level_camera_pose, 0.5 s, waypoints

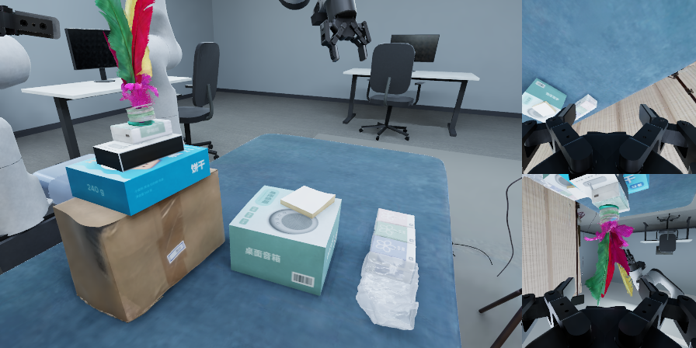R -253 -12 402, 83 15 54, -54 -1 84, 85. L 240 40 864, 18 90 -40, 92 0 40, 85. Camera 373, 0 41 91, 100 -1 0
R437497351583515554446499584085 L560510466518590460592500540085

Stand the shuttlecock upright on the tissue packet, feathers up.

done
